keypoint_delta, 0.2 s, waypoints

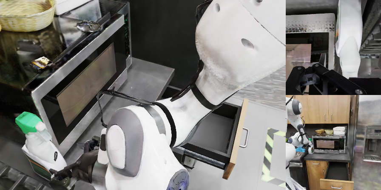R -195 547 331, -72 50 48, -55 -1 -83, 89. Camera 705, 0 70 72, 100 0 0

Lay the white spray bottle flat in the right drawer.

R458531521501500503499502493
